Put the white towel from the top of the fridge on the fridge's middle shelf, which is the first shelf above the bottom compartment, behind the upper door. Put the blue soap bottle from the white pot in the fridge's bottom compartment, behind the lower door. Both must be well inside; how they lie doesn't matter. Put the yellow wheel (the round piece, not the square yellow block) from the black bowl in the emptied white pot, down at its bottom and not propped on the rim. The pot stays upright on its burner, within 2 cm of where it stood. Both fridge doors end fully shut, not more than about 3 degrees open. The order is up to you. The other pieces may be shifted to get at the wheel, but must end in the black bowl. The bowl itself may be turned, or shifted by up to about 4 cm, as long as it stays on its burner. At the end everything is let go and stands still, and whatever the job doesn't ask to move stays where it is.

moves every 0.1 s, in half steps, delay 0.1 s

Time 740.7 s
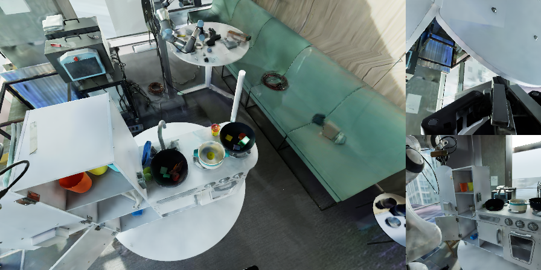C556 R358600280441570541444501417001e474623189

R483450501512492519500
R487446499512492519500
R489442500512492519500
R488440498512492519500
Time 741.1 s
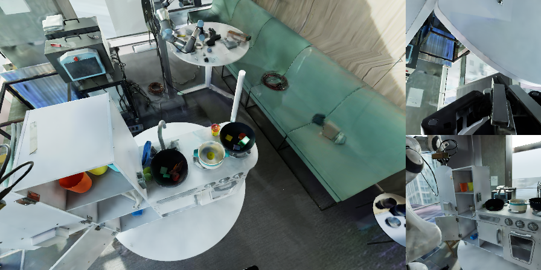C556 R355602283439566543443500418001e474624188

R491440495511492517500
R494440490511492515500
R496438484510492513500
R497438482510492513500
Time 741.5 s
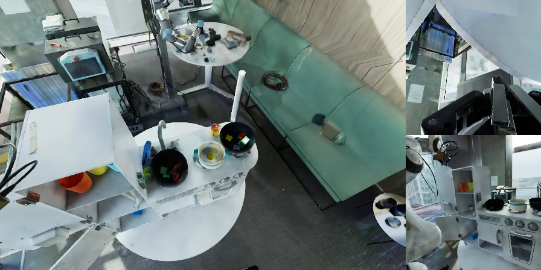C556 R354602284437565544443500418001e473624188

R497438482510492513500
R499438483509492511500
R502450484506494508500
R504464488503496507500
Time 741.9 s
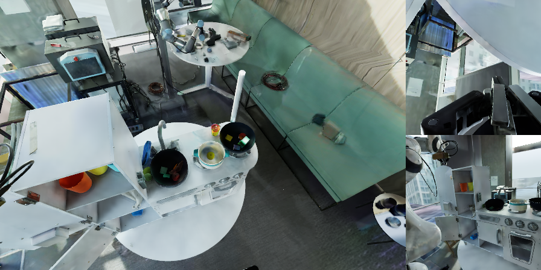C556 R353598283435561544444501417001e474623187

R503476492
R500488496
hold
R498504501
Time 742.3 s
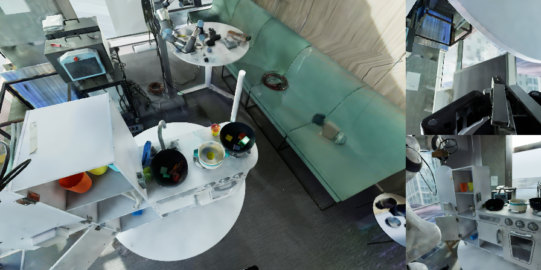C556 R354594282432559544446500416001e475622187

R498506501
R499506503
R498518501498500494500
R498530501495500493500
R500540500494500490500
R501548502493500488500
R503548501492500486500
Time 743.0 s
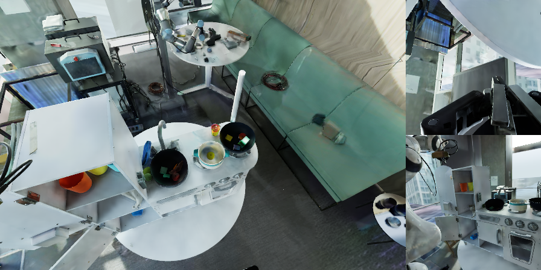C556 R354596282433561543446500416001e475623187

R503548503492500486500
R505544491492500486500
R505540481492500486500
R507536469492500486500
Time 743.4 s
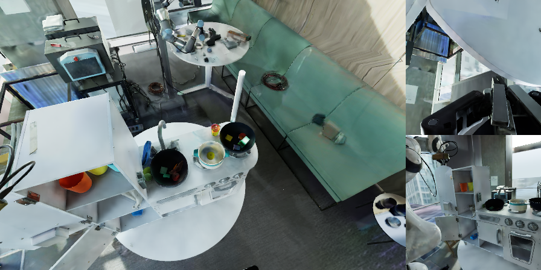C556 R354602281436565540446499416001e474623187

R509536459492500486500
R516532450491502484500
R523528445491502484500
R531522439489504483500
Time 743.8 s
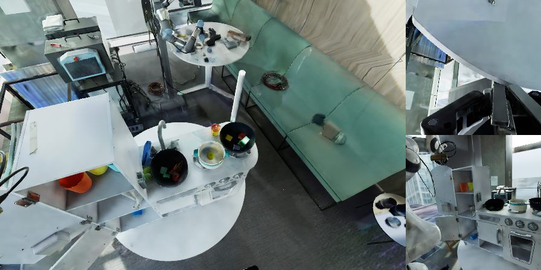C556 R353605276438569539448501415001e474623185

R539518438487504484500
R550516434484504483500
R559516432483506481500
R572518429483508479500
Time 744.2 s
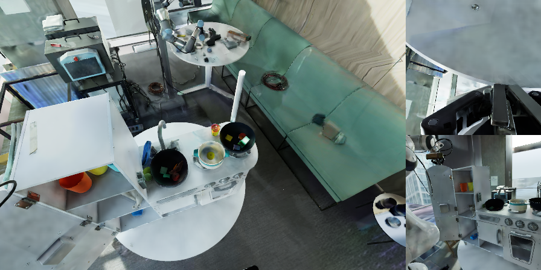C556 R356606267443574536448502415001e477620181

R583518429483510479500
R569518448485508485500
R577518457486510486500
R586518467486512488500e576468479
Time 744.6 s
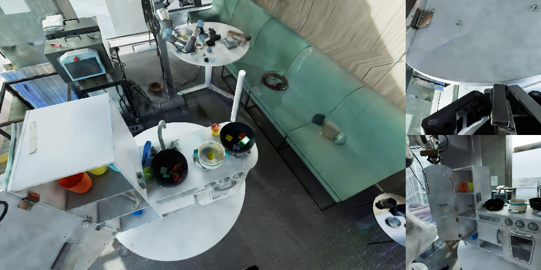C556 R364606258450580534446502416001e484616176

R585518469489512489500e574472474
R591520475489512494500
R597522484491516495500
R596524493494518496500
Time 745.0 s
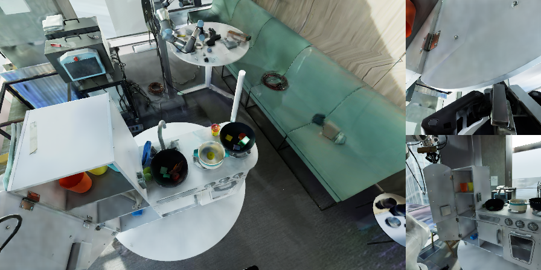C556 R376605253453582533444500417001e493613172

R601522504498522496500
R605518513502522495500
R604518515505522496500
R604516526505524496500
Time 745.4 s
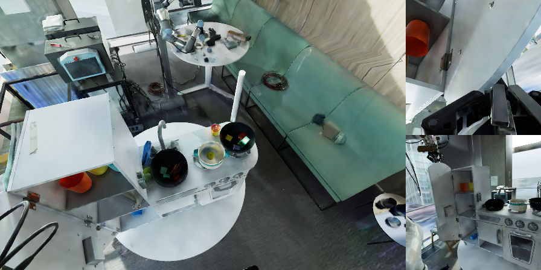C556 R388607254455583533438498421001e499612164

R603518535506526498500
R597516540504524498500
R589514552504524500500
R582512563504522500500
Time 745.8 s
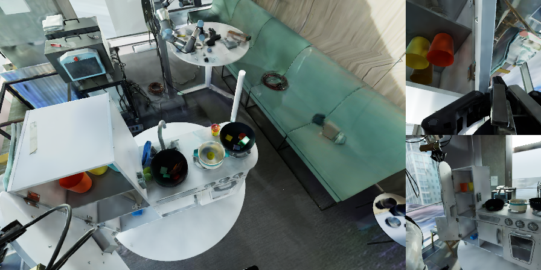C556 R401608260459582539430499428001e501613156

R572510565505522502500
R564508577507522501500
R557506587507522501500
R552504584506520500500e497494523
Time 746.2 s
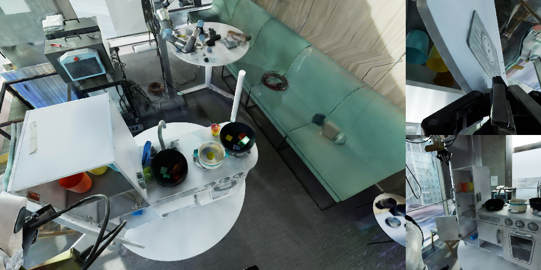C556 R410609269461581543424498435001e501613155

R542502586506520498500e497492536
R533502584506518498500
R524500579504516498500
R516496569502516499500
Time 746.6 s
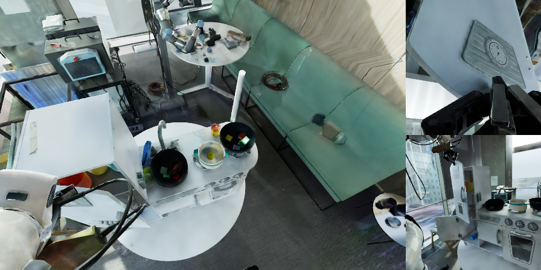C556 R416610280464580548420499440001e501613158

R509492559502514499500
R505488548502512499500
R504486542502510499500
R504486535502510499500
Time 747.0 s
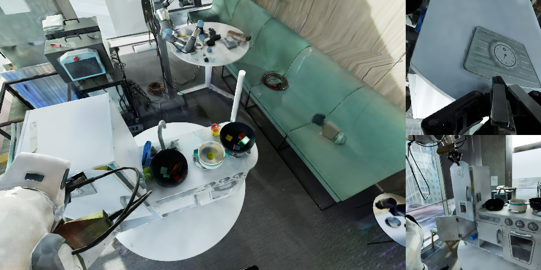C556 R417611288465580549418500443001e500612163

R503488529502510499500
R502488525502508499500
R501488523502508499500
R499488524500508500500
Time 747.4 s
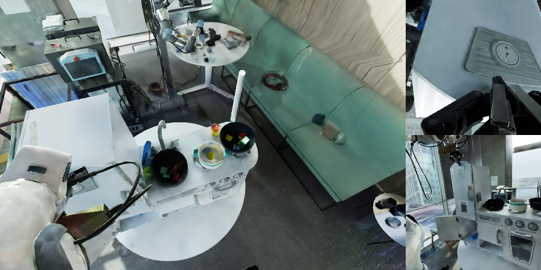C556 R417611291466580550417500444001e500611166

R499490524500508500500
R499490524500508500500
R502490521502506499500
R502490516502506499500
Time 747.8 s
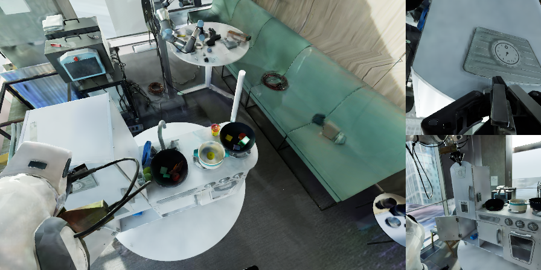C556 R417611292466580550417500444001e500611168

R502490516502506499500
R502490516502506499500
R502490516502506499500
R502490516
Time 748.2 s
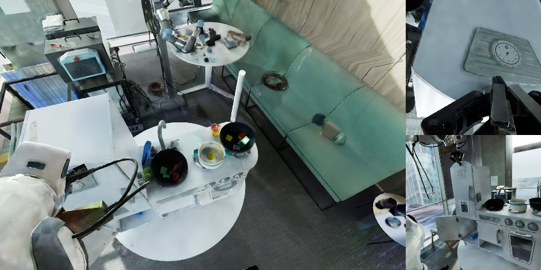C556 R417611292467580550417500445001e500611168

R502490516
R502490516
R502490516
R500502489501498502500
R495514461498490501500
R493518451498488501500
R491534432499486498500
